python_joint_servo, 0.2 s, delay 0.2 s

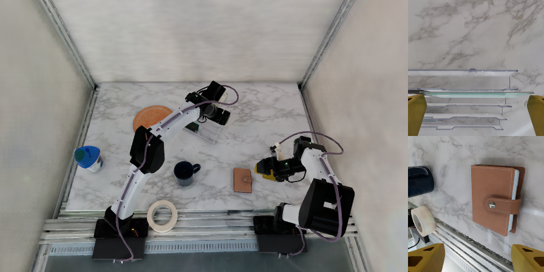R joints -15 74 42 -66 -43 -15, 182 -237 107, 8 68 -73, -7 -73 -69, 54. L joints -40 136 128 -50 -4 -8, 457 -68 132, 45 -29 -85, -53 -85 2, 84. Camera -160 16 970, 51 -3 -86, -2 -100 2
right.servo_j([-0.258, 1.295, 0.727, -1.157, -0.749, -0.261])
right.gripper.move(0.054)
left.servo_j([-0.693, 2.367, 2.229, -0.866, -0.075, -0.133])
left.gripper.move(0.084)

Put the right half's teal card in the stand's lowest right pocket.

right.gripper.move(0.055)
left.servo_j([-0.695, 2.289, 2.110, -0.906, -0.072, -0.139])
left.gripper.move(0.081)
